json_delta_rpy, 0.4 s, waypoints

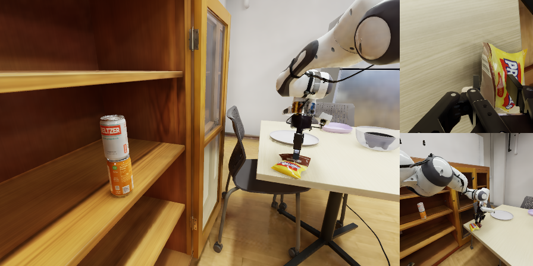R 653 -208 54, -24 24 -94, -61 72 34, 38. Camera 100 398 385, 90 -31 -30, -33 -94 0

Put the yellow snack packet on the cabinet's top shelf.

{"arm": {"position": {"x": 2.2, "y": 1.5, "z": -3.8}, "rotation": {"roll": 0.9, "pitch": -1.5, "yaw": 0.3}}}
